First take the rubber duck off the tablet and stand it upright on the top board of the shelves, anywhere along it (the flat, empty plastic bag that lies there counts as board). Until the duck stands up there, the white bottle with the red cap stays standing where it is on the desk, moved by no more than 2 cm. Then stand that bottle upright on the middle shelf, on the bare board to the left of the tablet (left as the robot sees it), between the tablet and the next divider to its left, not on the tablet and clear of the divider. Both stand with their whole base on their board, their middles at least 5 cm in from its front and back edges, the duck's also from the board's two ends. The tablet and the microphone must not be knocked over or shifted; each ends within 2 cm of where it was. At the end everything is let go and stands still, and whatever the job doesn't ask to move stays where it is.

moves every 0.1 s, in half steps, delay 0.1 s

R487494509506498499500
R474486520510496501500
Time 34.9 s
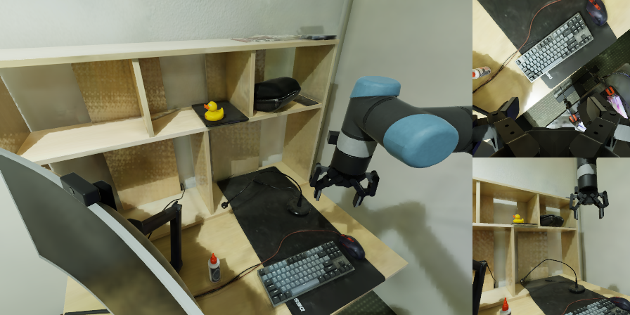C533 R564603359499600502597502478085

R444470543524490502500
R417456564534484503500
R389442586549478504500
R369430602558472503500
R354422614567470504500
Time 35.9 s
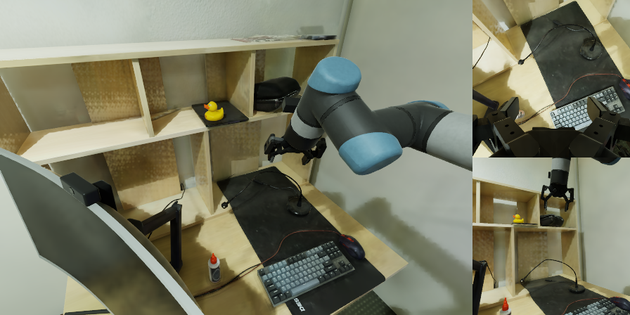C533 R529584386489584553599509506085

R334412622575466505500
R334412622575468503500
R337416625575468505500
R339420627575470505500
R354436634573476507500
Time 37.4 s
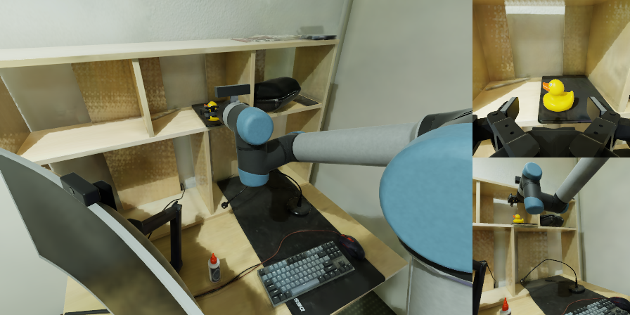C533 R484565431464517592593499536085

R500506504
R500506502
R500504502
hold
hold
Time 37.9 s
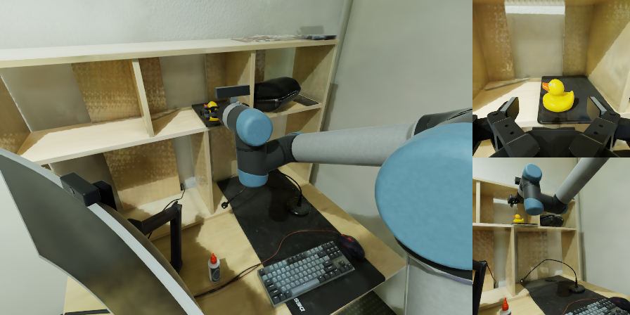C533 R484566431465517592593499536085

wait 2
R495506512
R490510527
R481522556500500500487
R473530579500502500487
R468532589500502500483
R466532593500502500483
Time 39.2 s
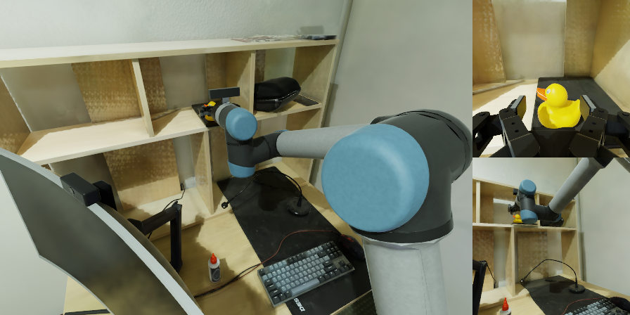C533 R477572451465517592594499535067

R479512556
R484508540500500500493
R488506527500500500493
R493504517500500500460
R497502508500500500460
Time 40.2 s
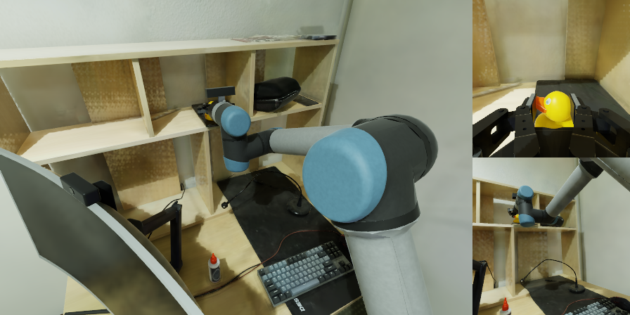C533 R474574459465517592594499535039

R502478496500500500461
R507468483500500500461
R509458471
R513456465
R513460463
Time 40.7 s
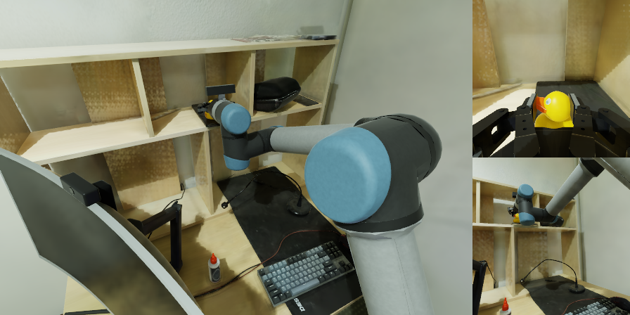C533 R475571457466518592594499535039

R509470469
R508478477
R505484484
R503488488
R501488490
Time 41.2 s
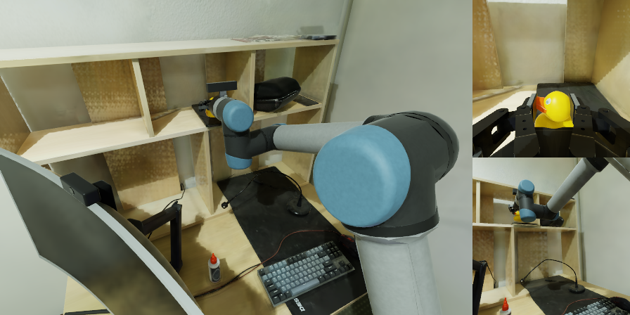C533 R476569455466518592594499535039

R501488492
R501490494
R502492496
R500496498
hold
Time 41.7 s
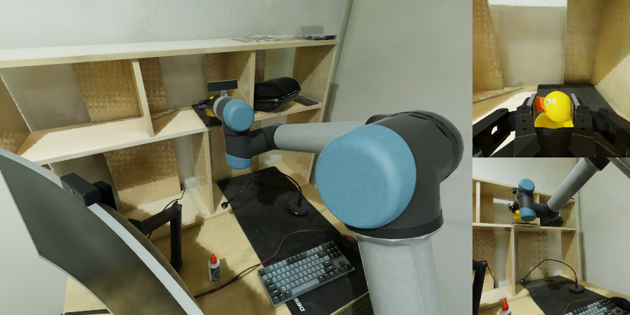C533 R476567454466517592594499535039

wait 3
R505498486
R511496471
R524484438
R536474408
R545448398
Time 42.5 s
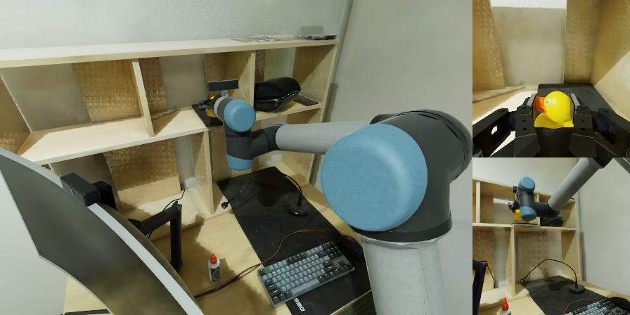C533 R478566449466517592594499535039

R551428393500496500490
R549392415
R547364438500492500490
R541336466500492500490
R539318486500490500490
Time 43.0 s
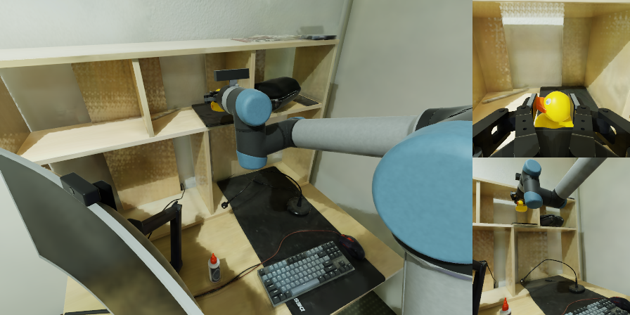C533 R484554437464517592593499537039

R538304503500490500490
R537294509500490500490
R535296515500490500490
R532298519500490500490
R521320536500490500490
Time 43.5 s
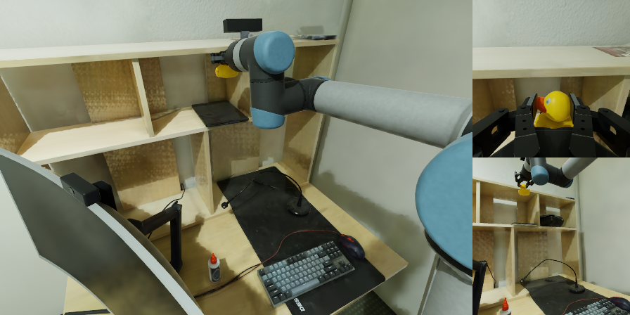C533 R490522437459517589591500542039

R509342551500492500490
R489380577502492500490
R471416603
R453454625
R441482642
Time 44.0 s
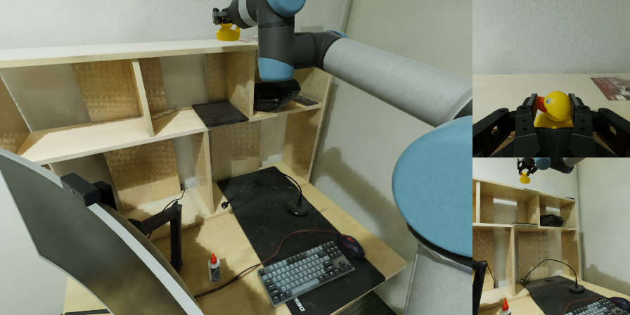C533 R489502447455517588589500546039

R437502642
R436514640
R446524617
R457530596
R470538569
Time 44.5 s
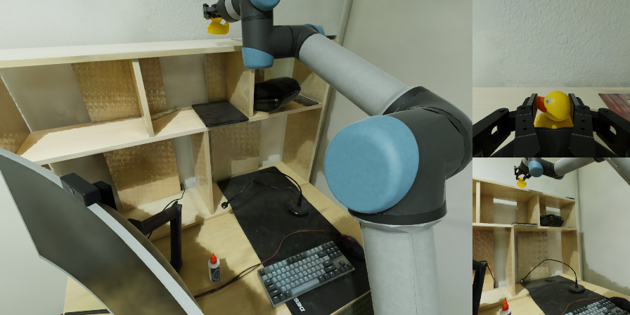C533 R480501466455516588589499546039

R480542550
R487544533
R492544523
R495536514
R497530512
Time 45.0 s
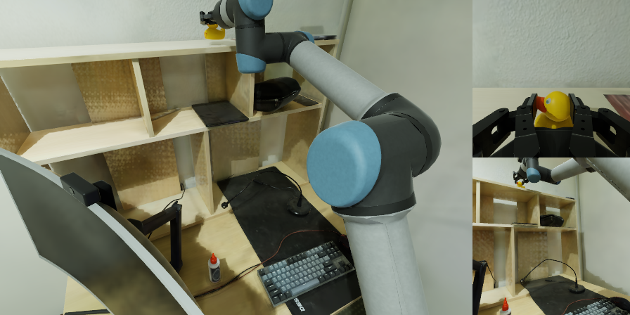C533 R477506471455516588589499546039

R499524510
R499518508
R501514508
R501512506
R501510506
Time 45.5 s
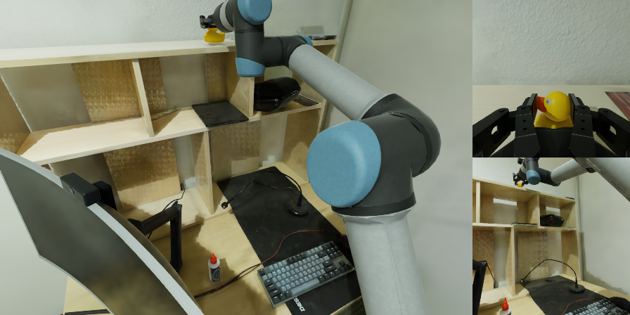C533 R477508471455516588589499546039

R501508506
R500506504
R500504502
hold
hold
R500500502498500500530
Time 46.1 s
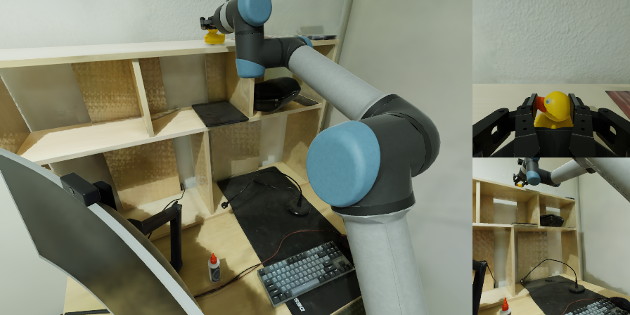C533 R477509472455517588589499546039

R500500502498500500530
R500500502498500500530
R500500500500500500530
R507498485500500500529
R515492468500500500513
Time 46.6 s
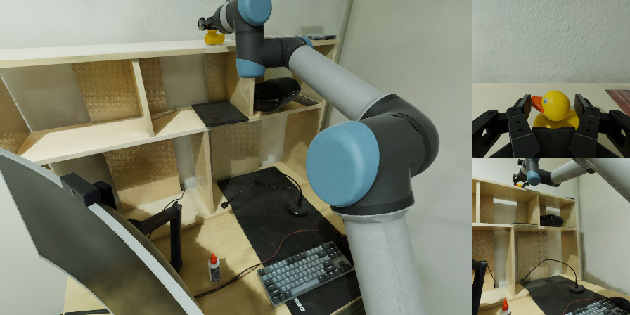C533 R477509472455517587589499546069

R536482430
R553470395
R571466357
R583466330
R587484311
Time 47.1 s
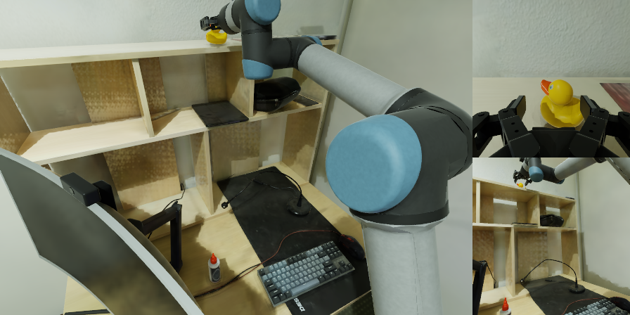C533 R483508460455518587589499546069

R586502299500498500500
R576538300498496498500
R567570305494496497500
R548606321491494495500
R535632336491492493500
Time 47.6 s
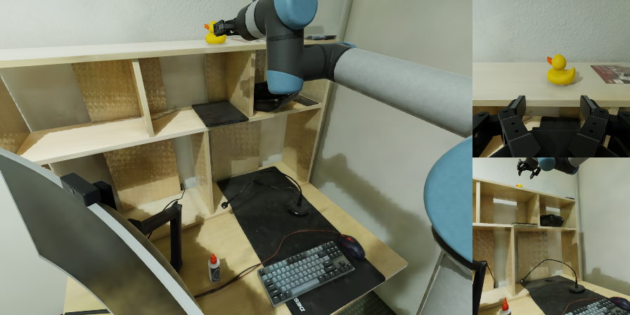C533 R495514432454521586588499547069

R521654354489492493504
R512668366489492493500
R507676375489492493506
R503680379489492493506
R501682381489492491505
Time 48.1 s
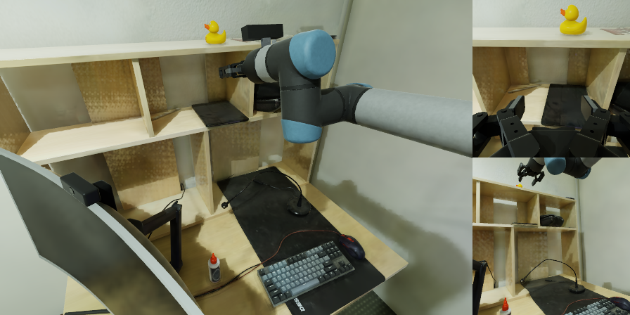C533 R497540413452529583586499551072

R501682381489490491500
R499684384489490491500
R499684384489490491500
R500684386487492493500
R500684386487492493500
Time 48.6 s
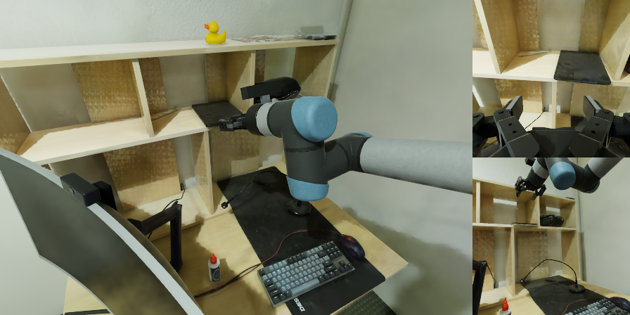C533 R497569396450537578584498555076

R502682385487492493500
R502684385487492493500
R500686388487492491505
R500688388487492491505
R500688388487492491506
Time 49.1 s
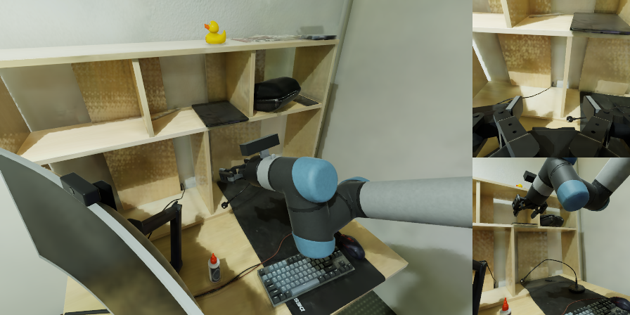C533 R497595382448544574582499558076

R500688388487490491506
R500688390489490491505
R500688390489492493500
R499692398489492493500
R497696404489492493500
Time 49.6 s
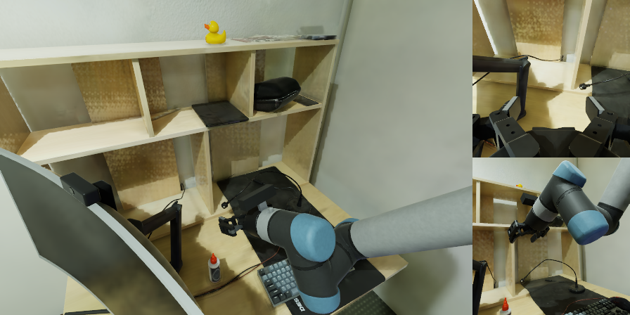C533 R497628364448552568579499562083

R495700420489494495500
R494704432491494495500
R492700453494496497500
R491696467
R490674483
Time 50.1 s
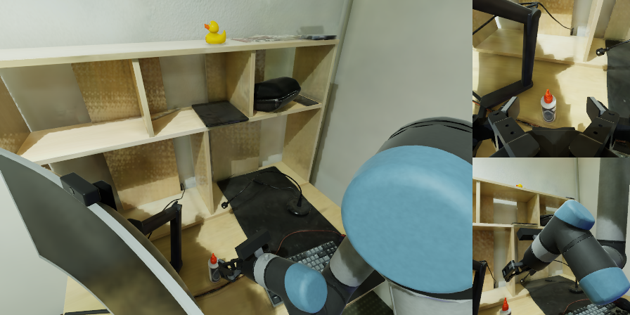C533 R496658354447557563577500564084

R489654493
R490618499
R492590501
R494556501
R494532501
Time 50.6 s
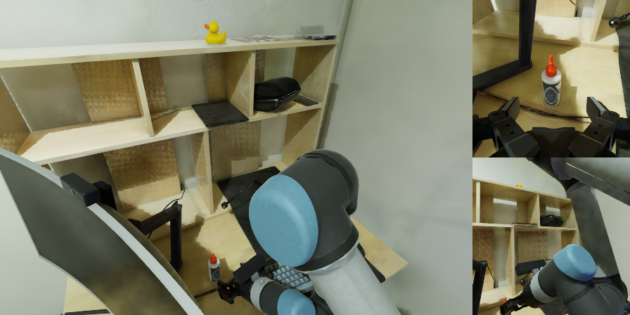C533 R495679353447557563577500564084

R496514500
R496504500
R496500500
R496496500
R496496500
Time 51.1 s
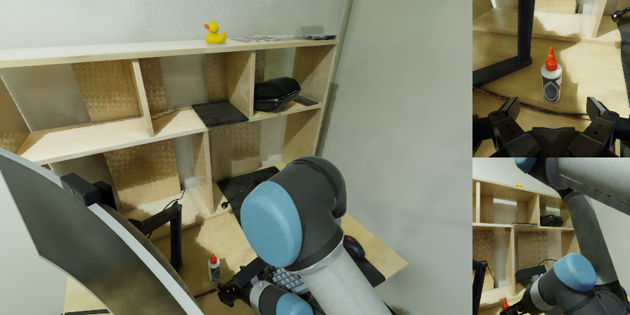C533 R494681354447557563577500564084

R496496500
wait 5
R493508511
R484516520
R467534537
R455550552
R449558559500500498493
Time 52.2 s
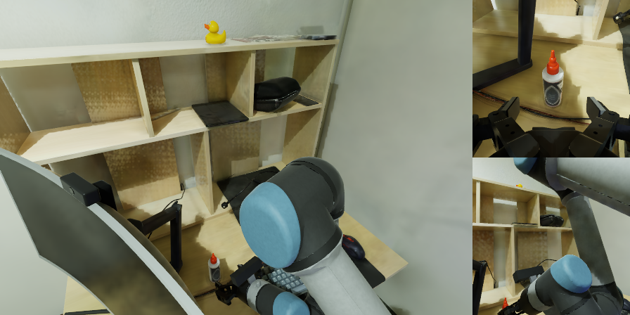C533 R491682356447556563577500564084

R449562561498500498493
R453560558498500498489
R457556554498500498489
R461554552500500498489
R462552550500500498492
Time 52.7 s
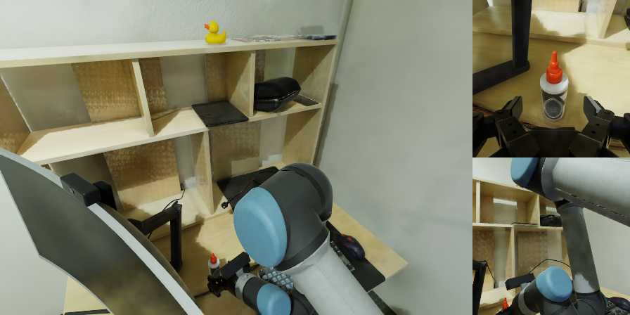C533 R483690365447557563577500564074

R468546543500500498492
R471542537500500500493
R480532526498500500489
R490524517498500500490
R495518511498500498460
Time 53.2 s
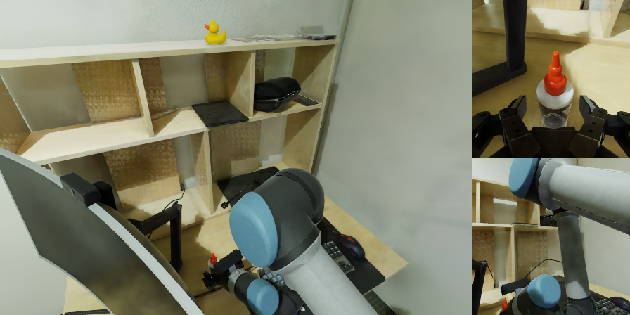C533 R479695371447556563577500564066

R499514506498500498460
R500512502500500498460
R502510502500500498460
R502508500500500498460
R504506500500500500461
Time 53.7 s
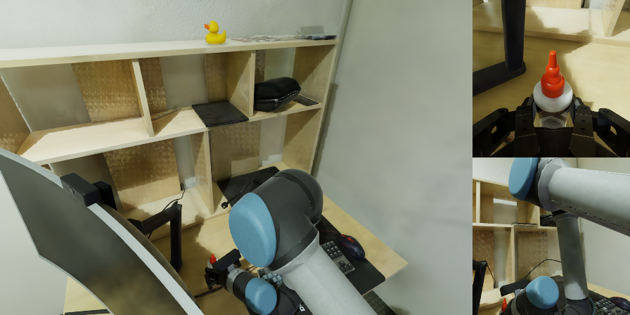C533 R478696372447557563577500564039

R504492500500500500461
R504478500498500500461
R504456500
R502436500
R502432500
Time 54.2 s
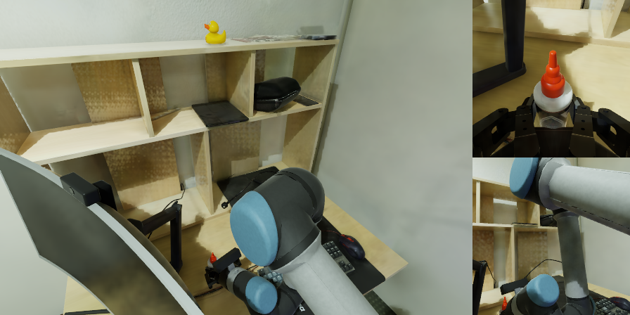C533 R478694372447557563577500564039

R502438500
R502454500
R500468500
R500480500
R500486500
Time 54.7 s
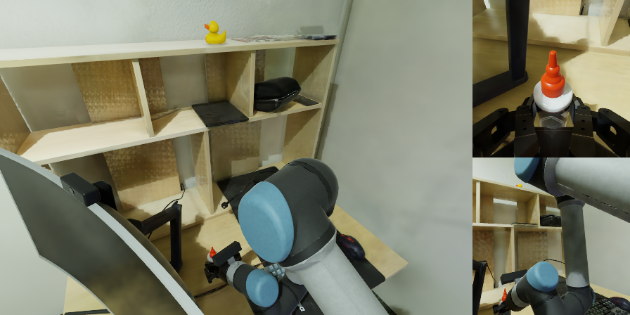C533 R479687372447557563577500564039

R500490500
R500492500
R500494500
R500494500
hold
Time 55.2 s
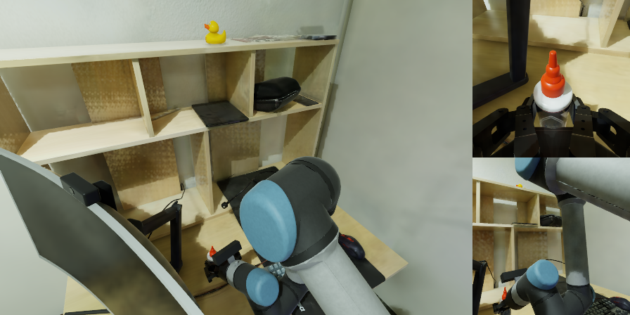C533 R479686372447557563577500564039

hold
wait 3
R502486500
R504468502
R511428505
R517392509
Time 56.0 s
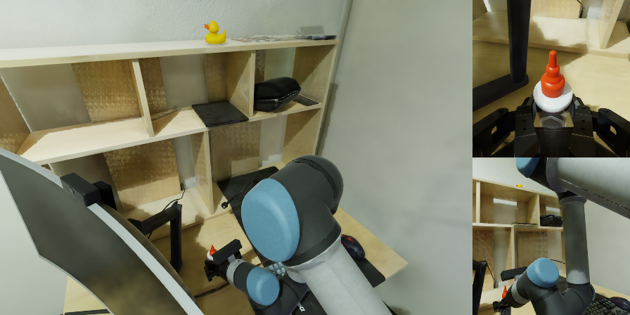C533 R479683372447557563577501564039

R523352510
R527324512
R528306516
R526294518
R520290524502502498490
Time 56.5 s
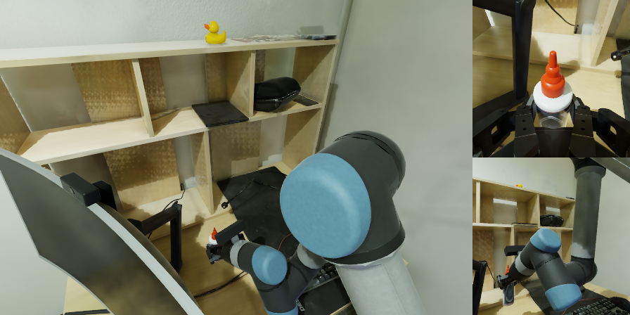C533 R482659374447557563577501564039

R513288531
R502290542502506498490
R493290551500506500490
R478294564500510500490
R467298573500512500490
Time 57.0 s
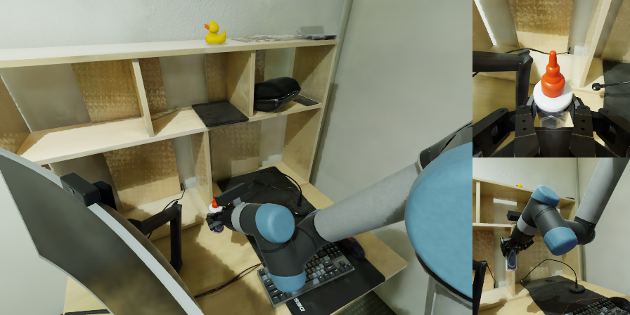C533 R482627380449557564578500563039

R453304585500514500490
R442310594500516500490
R431316601500516500490
R423322605500518500490
R418326610502518500490
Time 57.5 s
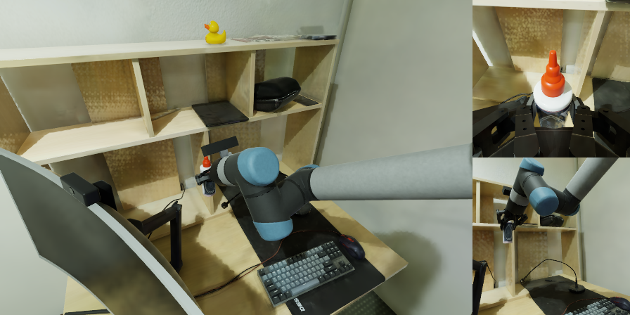C533 R474599394454557568583500556039

R414332612502518500490
R412344616500518500490
R411356621500518500490
R413384622500514500490
R417410626500512500490
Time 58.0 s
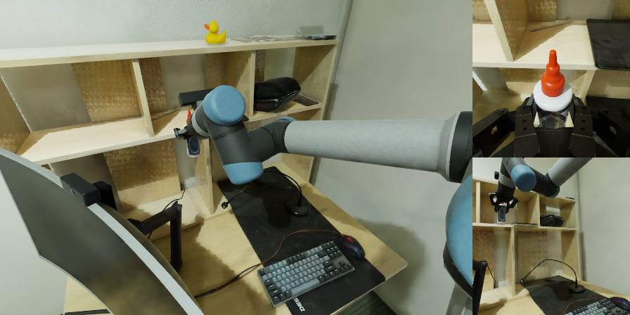C533 R462574411460557572588500548039

R419444628500508498490
R424468631
R426490635
R428504639
R430512639
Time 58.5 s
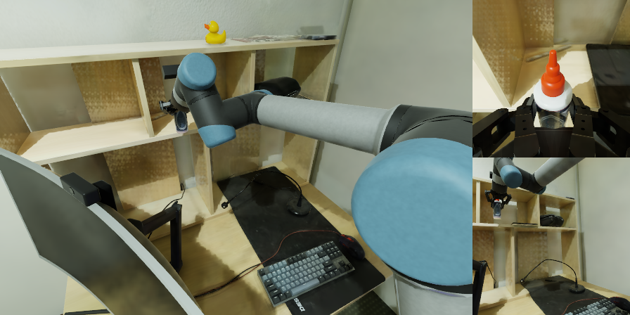C533 R450567430463557574589500545039

R432518637
R439520622
R448524607
R461528580
R471534559
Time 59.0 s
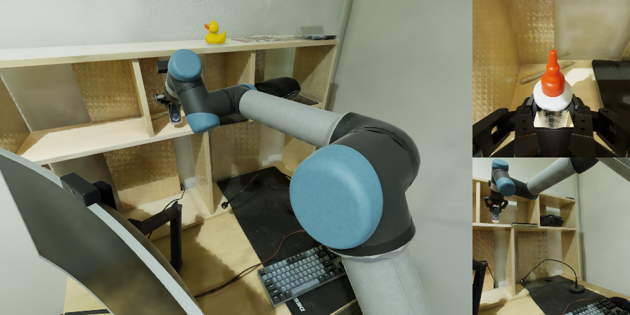C533 R441568448463557574589500545039

R481538538
R488540523
R493532515
R495524509
R497520506
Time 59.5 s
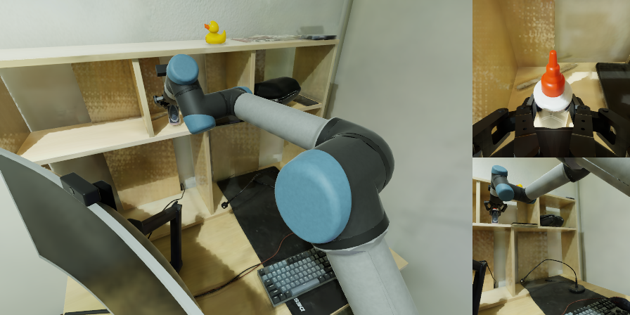C533 R439571452463557574589500545039

R496516504
R498516504
R498514504
R498510502
R500506502
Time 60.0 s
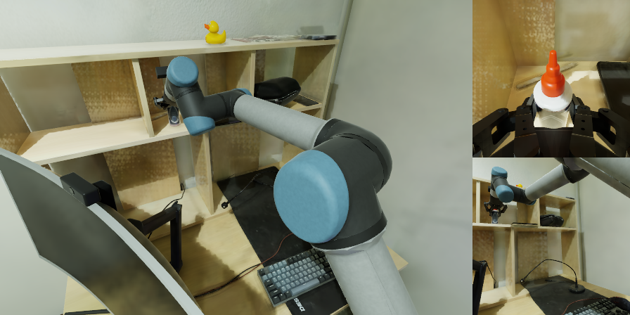C533 R439573453463557574589499545039

R500506500
R500506500
R500506500498500500529
R500506500498500500529
R500506500498500500529
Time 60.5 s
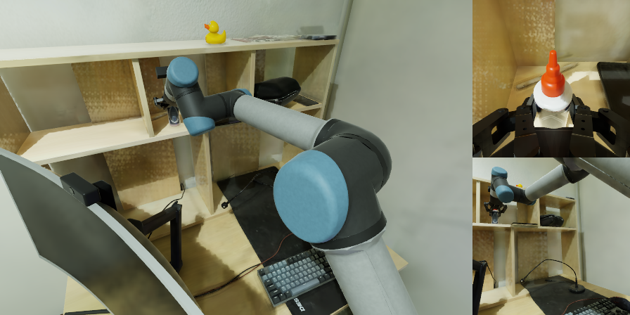C533 R439573453463557574589499545039

R500506500498500500529
R507504485498500500528
R515498468500500500512
R534488433
R549474401
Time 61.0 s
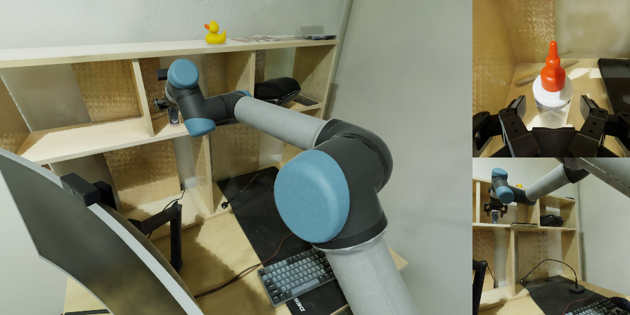C533 R440575451463558573589500545068

R563460372
R571450353
R569448355
R566448365
R552456391
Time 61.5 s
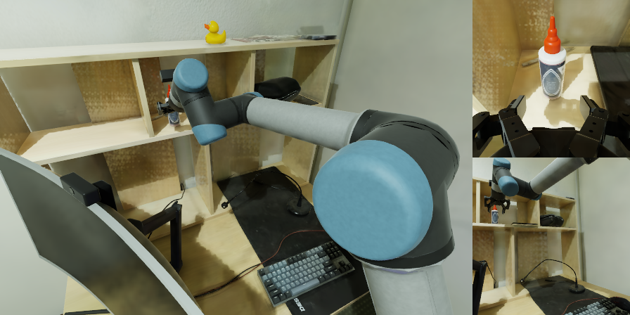C533 R449571433463558573589499545068

R540462414
R527470443
R517474462
R510478477
R505480486
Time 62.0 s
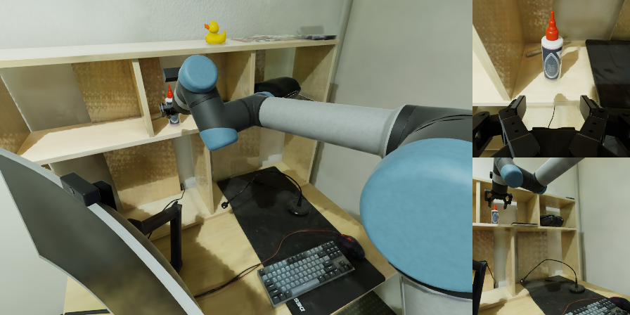C533 R454568423463558573589499545068

R503482490
R501484492
R501486494
R502488496
R500492498
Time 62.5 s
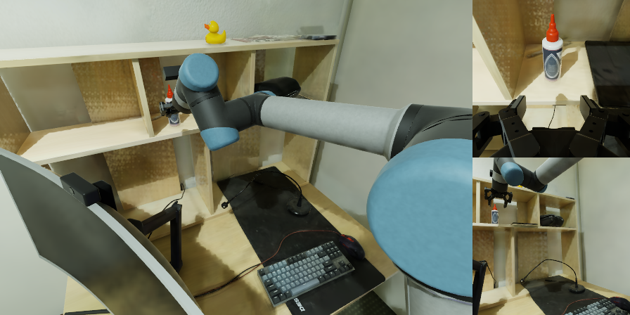C533 R454566422463557573589500545068

hold
hold
hold
hold
hold
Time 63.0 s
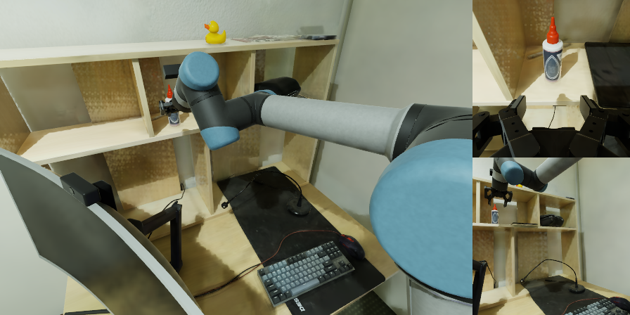C533 R454566422463557574589500545068

hold
hold
R500504502
R500504502
R500506502
